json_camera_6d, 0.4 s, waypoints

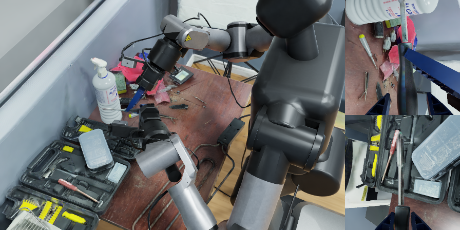R -134 -23 1158, -58 80 18, 11 -14 98, 16. L -94 -7 1141, -26 -39 88, 3 -92 -40, 36. Camera 1131, 0 -63 -77
{"right": {"position": [-0.134, -0.023, 1.158], "rotation": [-0.811, -0.585, 0.005, 0.109, -0.143, 0.984], "gripper": 0.016}, "left": {"position": [-0.094, -0.007, 1.141], "rotation": [-0.964, 0.074, -0.255, 0.034, -0.917, -0.398], "gripper": 0.036}}

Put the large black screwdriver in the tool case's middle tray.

{"right": {"position": [-0.134, -0.023, 1.158], "rotation": [-0.811, -0.585, 0.006, 0.111, -0.144, 0.983], "gripper": 0.000}, "left": {"position": [-0.095, -0.008, 1.148], "rotation": [-0.964, 0.076, -0.254, 0.032, -0.918, -0.396], "gripper": 0.036}}
